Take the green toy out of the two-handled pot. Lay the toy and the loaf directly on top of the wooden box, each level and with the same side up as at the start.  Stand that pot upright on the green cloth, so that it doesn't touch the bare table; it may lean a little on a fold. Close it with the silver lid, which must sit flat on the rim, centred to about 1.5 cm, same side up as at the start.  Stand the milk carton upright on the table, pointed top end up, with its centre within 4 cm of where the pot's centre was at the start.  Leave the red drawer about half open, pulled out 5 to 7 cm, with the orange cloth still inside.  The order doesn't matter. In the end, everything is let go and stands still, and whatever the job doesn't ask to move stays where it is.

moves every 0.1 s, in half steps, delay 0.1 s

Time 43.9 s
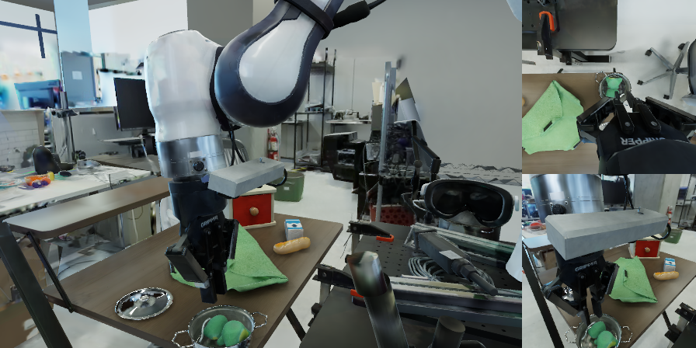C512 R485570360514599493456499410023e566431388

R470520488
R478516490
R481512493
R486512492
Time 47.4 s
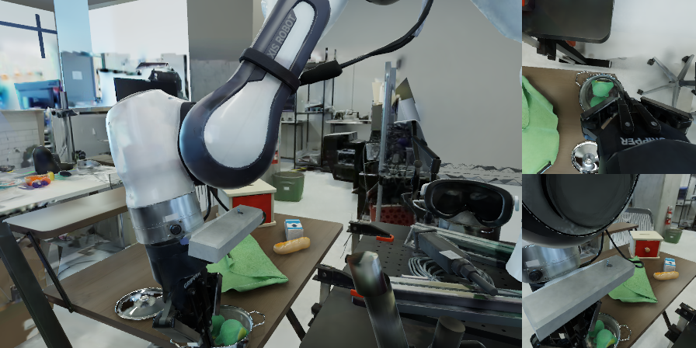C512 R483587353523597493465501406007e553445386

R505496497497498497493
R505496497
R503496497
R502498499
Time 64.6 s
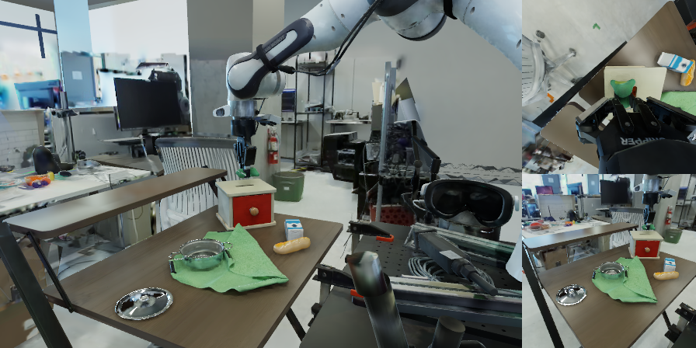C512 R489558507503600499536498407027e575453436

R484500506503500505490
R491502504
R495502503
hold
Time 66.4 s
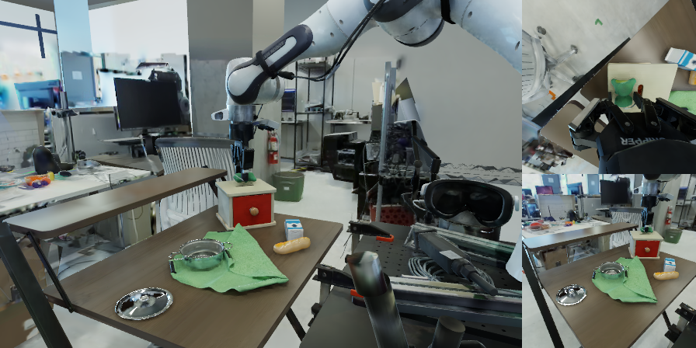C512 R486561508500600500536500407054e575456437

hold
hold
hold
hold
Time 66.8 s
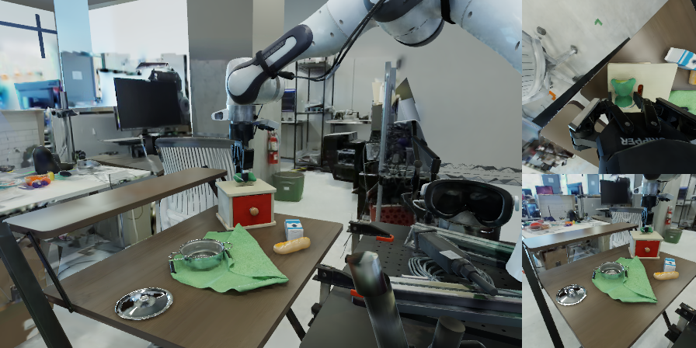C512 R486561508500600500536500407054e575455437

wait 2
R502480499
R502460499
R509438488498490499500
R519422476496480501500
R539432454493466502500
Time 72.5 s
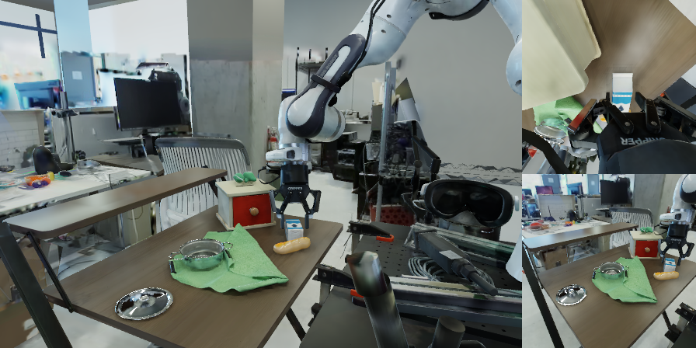C512 R524586467499597475600502503062e597440440

R494502507
R494502507503502497460
R495502505503502497460
R495502503501502496460
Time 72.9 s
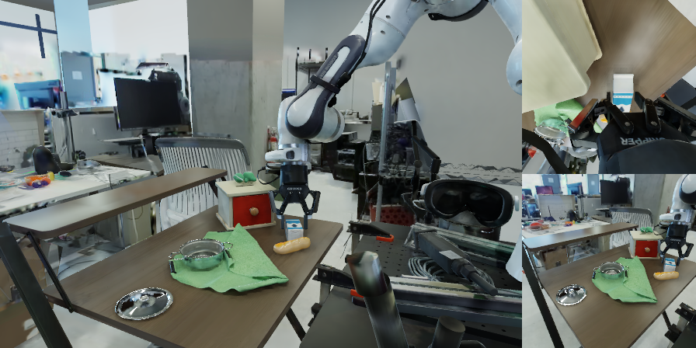C512 R523586467499597475600502503054e597440440

R496502501501502496460
R500502500501502498460
R502502499499502498463
R504502499499500498463
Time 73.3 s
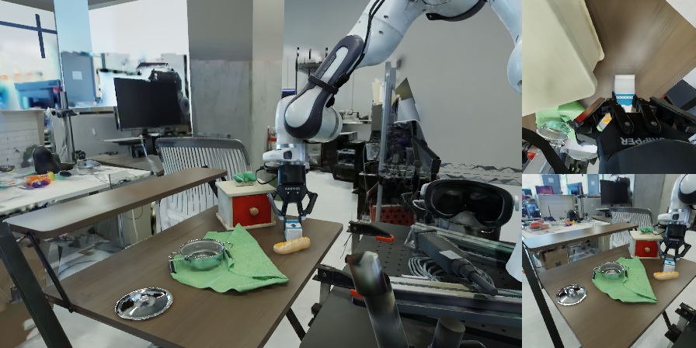C512 R522586468500597476600501502037e596441440

R504502499499500498463
R504502499
R504502499
R504502499
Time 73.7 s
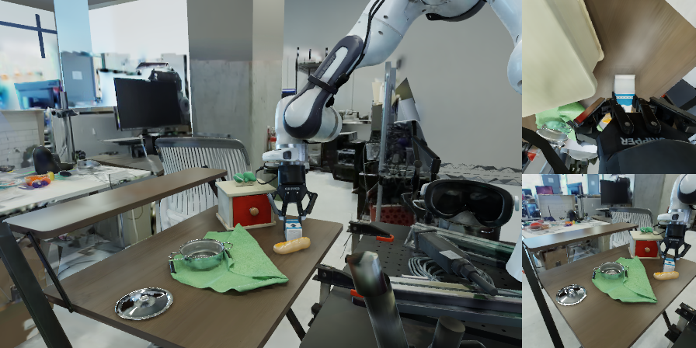C512 R522586468500597476600500502037e596441440

R504502499
R504480499
R504458499
R503430497503510490490
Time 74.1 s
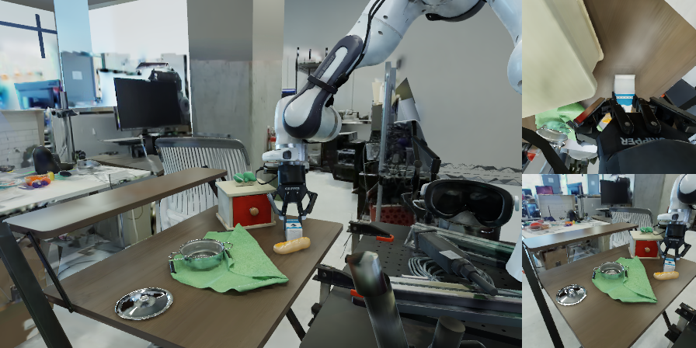C512 R522586468501597476600500502037e596441440

R501406496505520481490
R495386486509530473490
R489378479510534468490
R486382465511536466490
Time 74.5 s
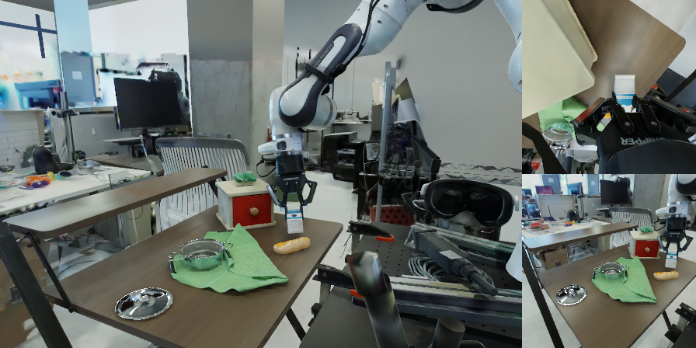C512 R524579468507597476599491494037e595437437

R486388459511538466490
R484400448511538466490
R482410442511540466490
R478422432509540467490
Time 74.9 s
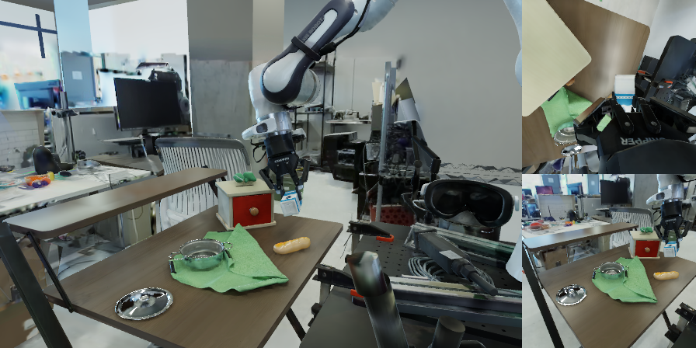C512 R522564463525595480592471473037e590431427

R475430428509540467490
R471440420509540467490
R468446417509540467490
R465456412506542469490
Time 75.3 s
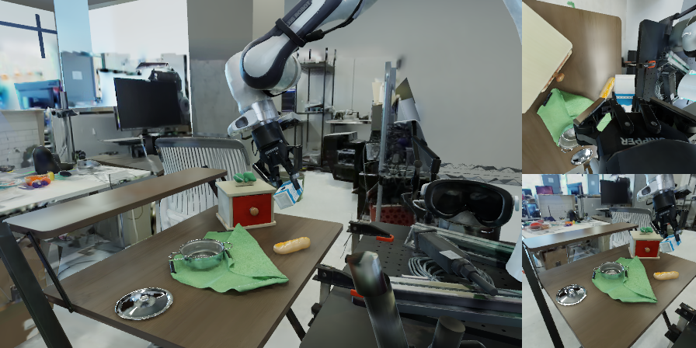C512 R519555453539590480577456454037e585431422

R461466409504542468490
R459478409504542468490
R458486408504542468490
R456490408504542468490
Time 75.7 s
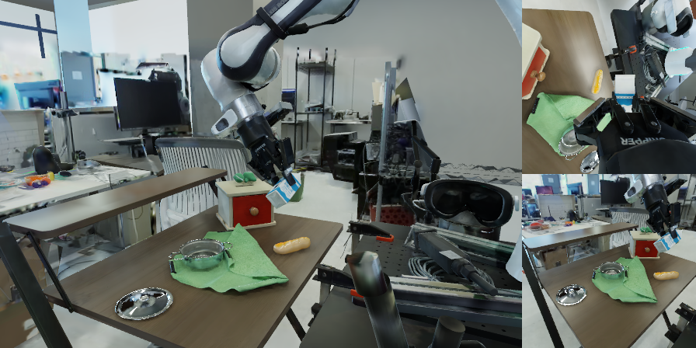C512 R516550440551583477557447438037e578433419

R454492407502542468490
R454494407502542468490
R452494407502542468490
R452496407503544466490
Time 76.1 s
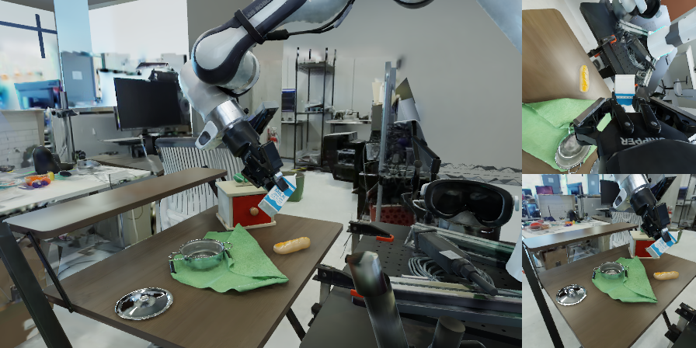C512 R512550428560574470533442426037e570440418

R452498405505544466490
R450498406505542466490
R450498406502542468490
R450496406502542468490
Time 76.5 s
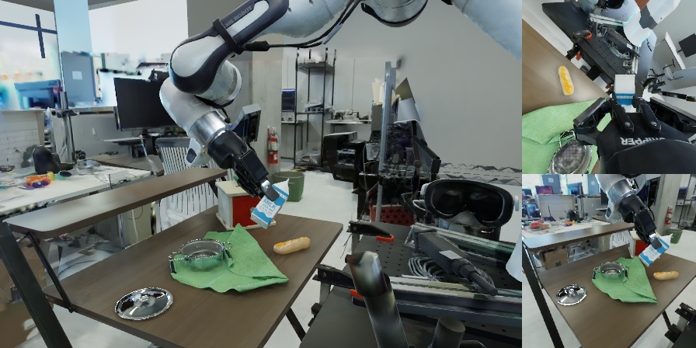C512 R508551415566564461506443418037e562449417

R450496406502544468490
R452494407503544466490
R452494407503542466490
R450494406505542466490
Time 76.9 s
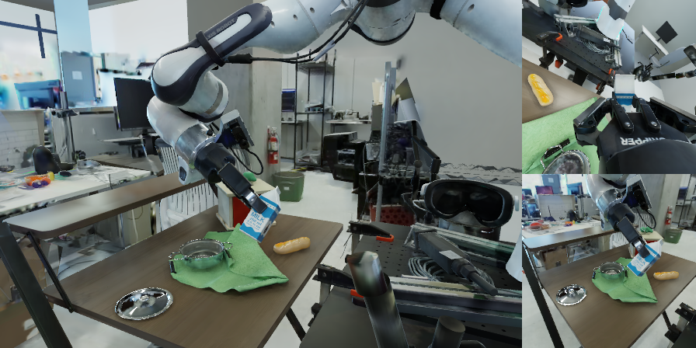C512 R504553403568554451482447417037e557457416

R450494406505542466490
R450494406505542466490
R451494409503542466490
R453498409503544466490
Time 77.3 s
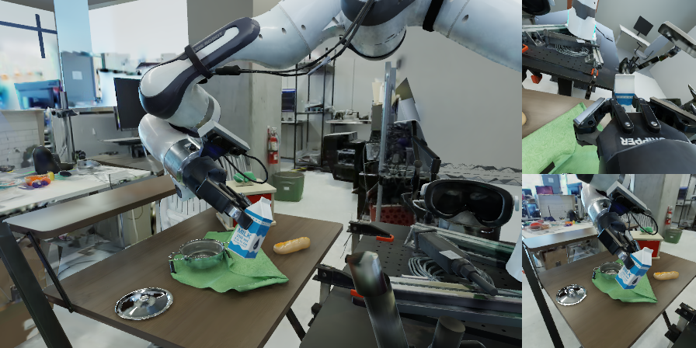C512 R499555389566543439454459421037e552465414

R453502411503544466490
R454512416505544466490
R451522417507544467490
R452536423507544467490
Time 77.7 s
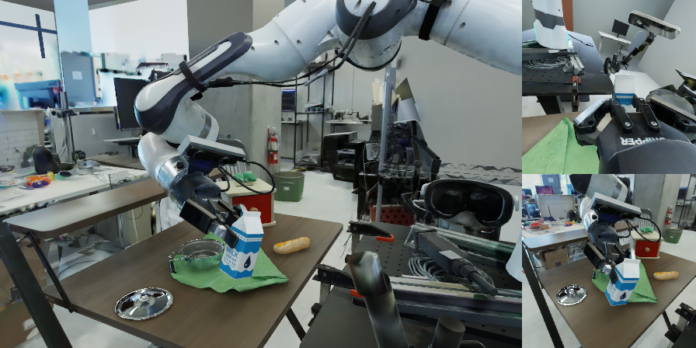C512 R495557377561534428433474431037e550470412

R457544433506544469490
R465532452504534478490
R472530466503532480490
R474524475503530482490
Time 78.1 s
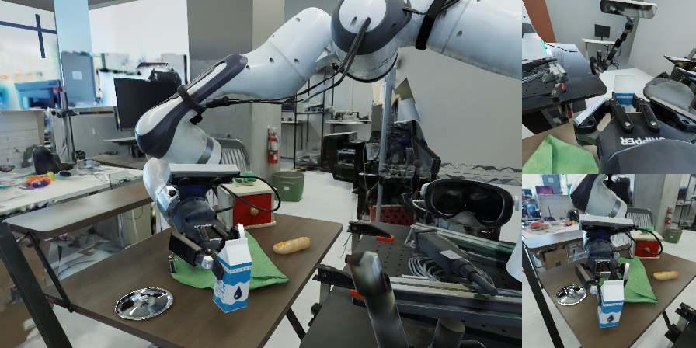C512 R491564369554528421420488441037e549475412

R474522479502528484490
R476518479501526488490
R478508482500520494490
R479504484499518496490
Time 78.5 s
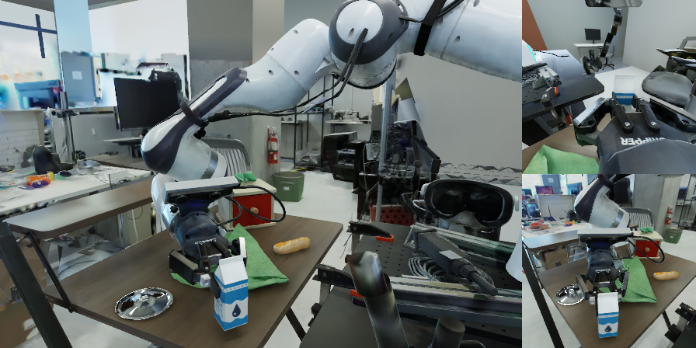C512 R491571367549525416414498449037e548479412

R478500488499514498490
R478500488498514499490
R478502490498514501490
R478504490498514501490
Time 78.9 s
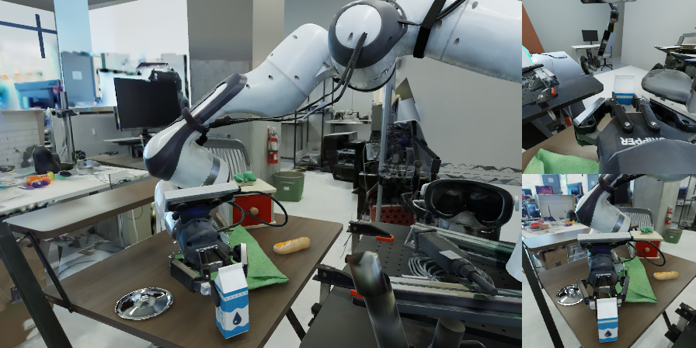C512 R491574366547525415413501451037e548480412

R478504490498512501490
R478498490498512501490
R477496492498512501490
R477494492497512503490
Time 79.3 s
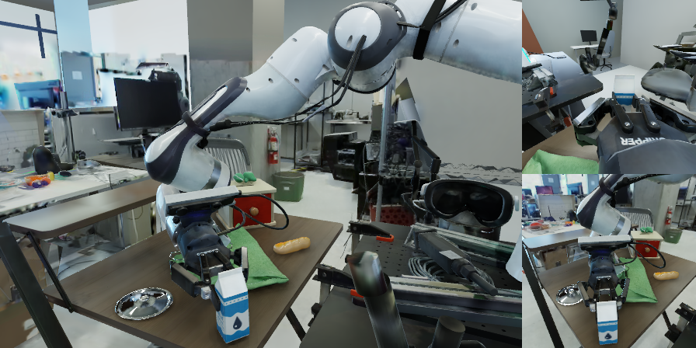C512 R491575366547525415412502452037e548481412

R477494492497510503490
R477494492497510503490
R477494492497510503490
R483494494497508503490
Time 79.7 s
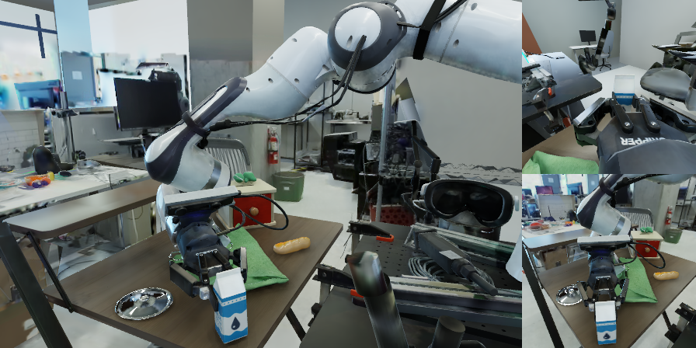C512 R490575366545525414411502454037e548481412

R489496495498506501490
R495496497
hold
hold
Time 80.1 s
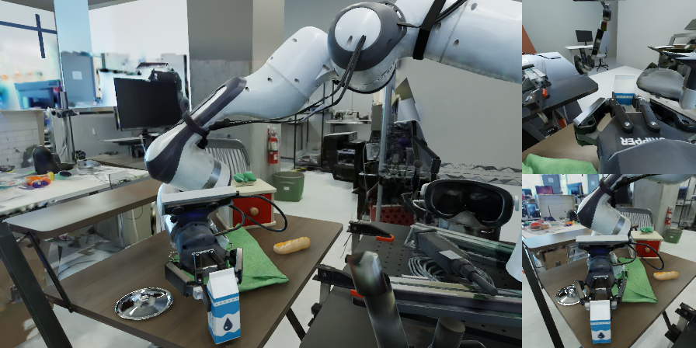C512 R488575365542524413410501457037e548481412

R504498501
R504498501
R504498501
R504498501
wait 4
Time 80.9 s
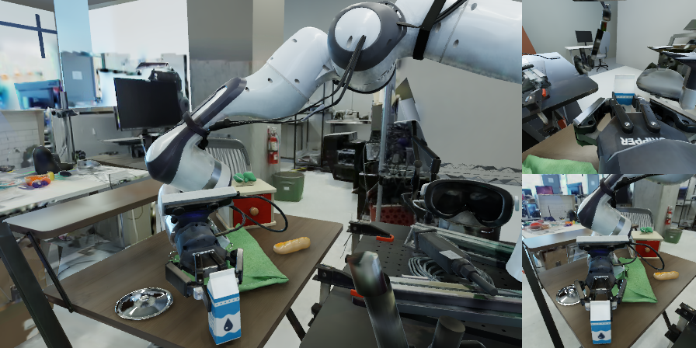C512 R488575365542524413410501457037e548481413

hold
hold
hold
hold
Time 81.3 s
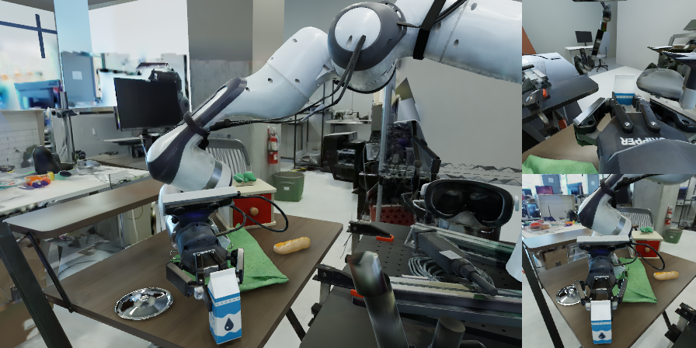C512 R488575365542524412410501457037e548481413

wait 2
R498502499
R498504499
R498506499
R498508499
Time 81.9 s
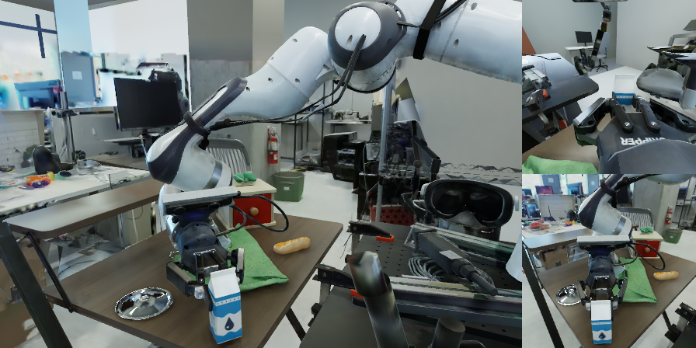C512 R488575365542524412410501457037e548481413

R498508499499500502540
R498508499499500502540
R498508499499498502540
R498506499499498502533
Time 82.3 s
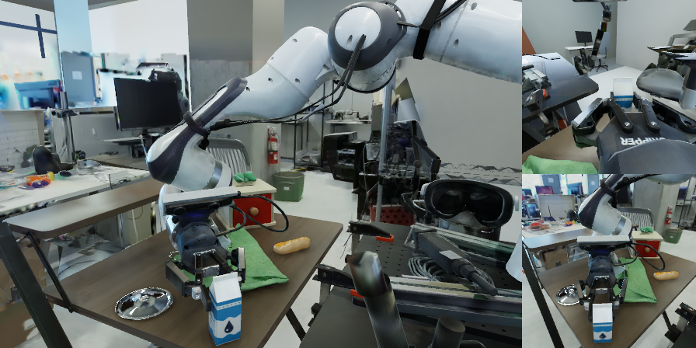C512 R488575365542524412410501457049e548481413

R498506499499500502524
R498506499499500502515
R498506499499500502506
R498506499
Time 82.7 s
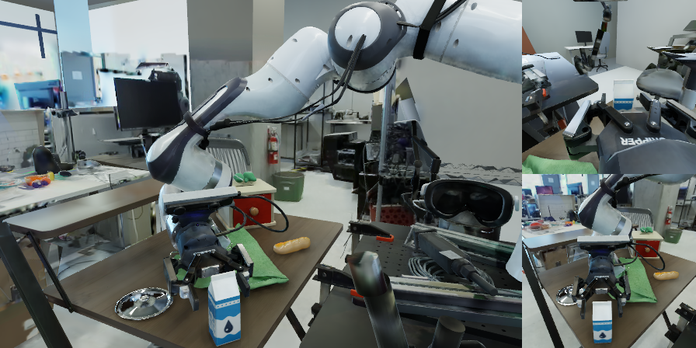C512 R488575365542524412410500457078e548481413

R498506499
R500506500
R500506500
R500506500
R500506500
R500504500
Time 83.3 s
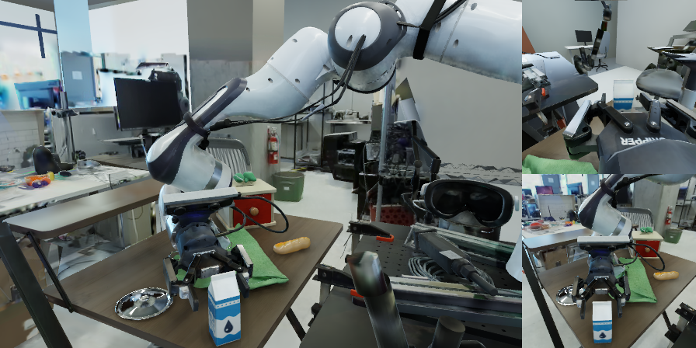C512 R488575365542524412410500457078e548481413

R498484506
R495462511
R494434517
R492408523
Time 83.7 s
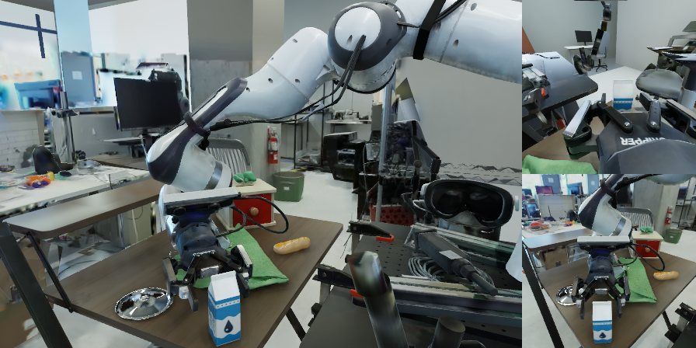C512 R488575365542524412410500457078e548481413

R489394526508496502500
R489388526515494504500
R481410526529492509500
R477436527540490514500
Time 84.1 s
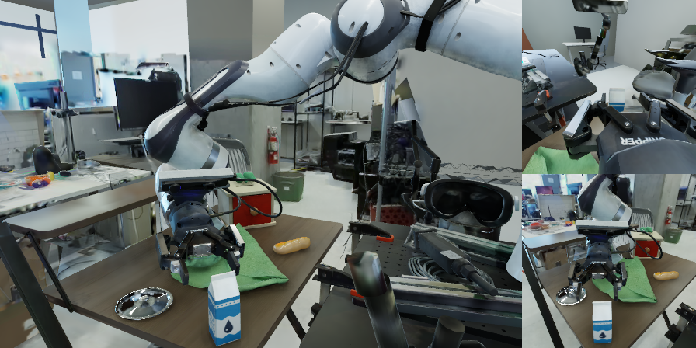C512 R483565369540528413410495457078e550475413

R468466527547490518500
R464486526551490519500
R464498526553490520460
R463504530553490520460
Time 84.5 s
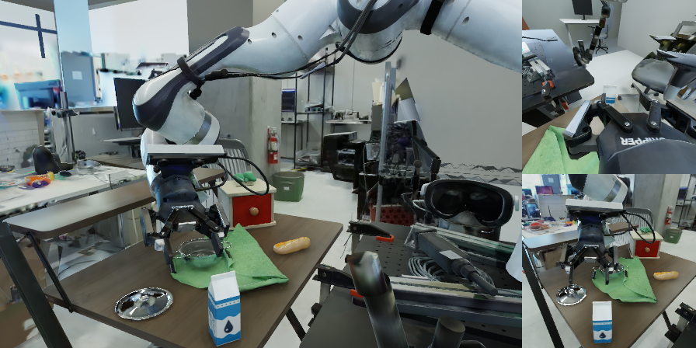C512 R476562373538548421412492453076e550466410

R463504532554492522461
R462504534552492522471
R462502534552492524480
R464500536552492524489
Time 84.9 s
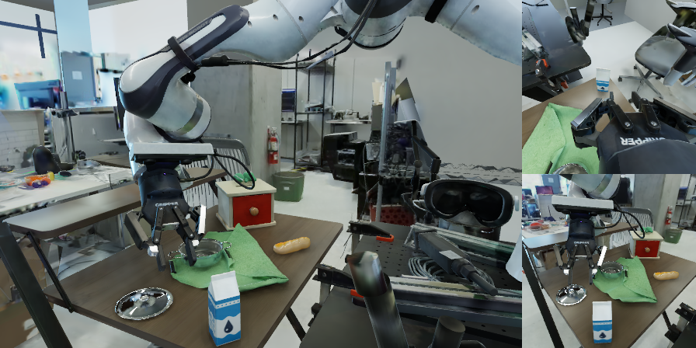C512 R468567377533570437415492447042e549461404

R464500536552494524500
R464498536552494524500
R464498534552494524500
R466498535552496524500
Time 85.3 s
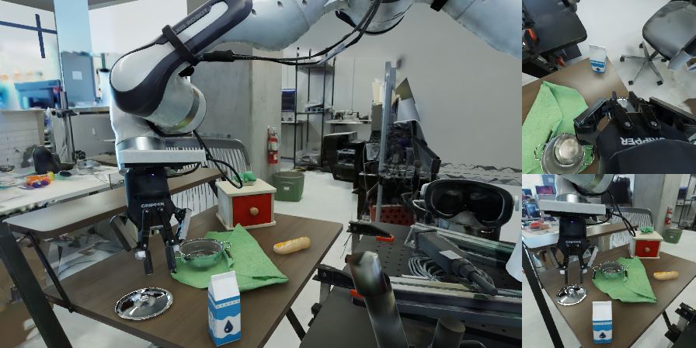C512 R459571381523587456419492441035e549457397

R467502533552496524500
R469502533550496523500
R483494525537500516500
R488494522533500515500
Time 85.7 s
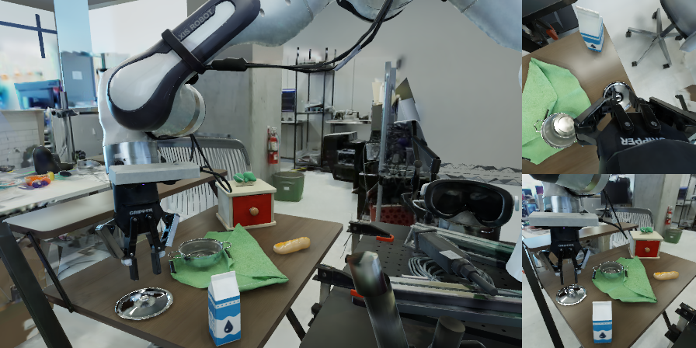C512 R452576385512597478423495436035e549454390

R492494525529502514500
R493494525529502516500
R497488520524502512500
R505486514519504507500
